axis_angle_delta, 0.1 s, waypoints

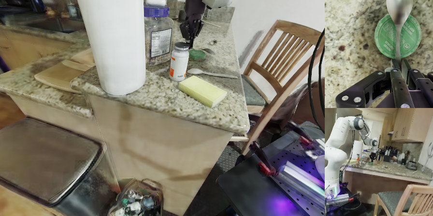R 599 165 36, -2 -1 -100, -32 95 -1, 11. Camera 100 571 238, 64 -38 -66, -47 -88 6

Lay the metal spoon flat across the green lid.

position: 0.5 0.3 -0.6; rotation: 0.35 -0.92 -0.19 1.3; gripper: 0.0
